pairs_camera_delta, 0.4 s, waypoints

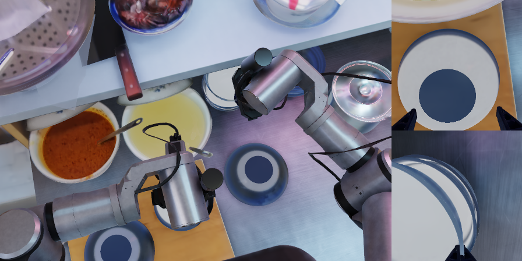R 107 -79 1079, -10 2 99, 27 96 1, 3. L -28 151 981, -2 15 99, 99 -13 4, 71. Camera 1084, 0 -37 -93

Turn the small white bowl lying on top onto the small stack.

R: position x=-2 y=+1 z=+5 rotation rx=+0.4 ry=-0.1 rz=-0.2 grip=-3 | L: position x=-7 y=+3 z=+6 rotation rx=-0.3 ry=-0.4 rz=-0.1 grip=+1
